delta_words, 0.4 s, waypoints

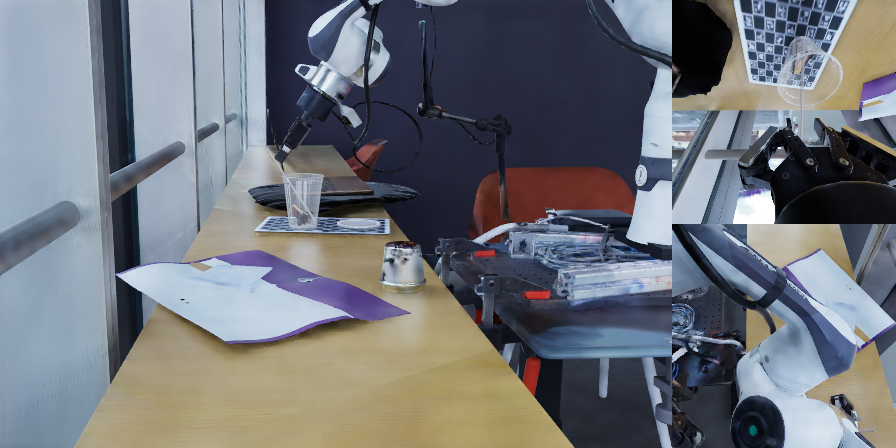R -123 154 1601, -57 82 -5, 7 -1 -100, 45. Camera 323, 0 19 98, 100 0 0

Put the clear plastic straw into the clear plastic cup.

R right 2 up 3 near 1 tipaway 0
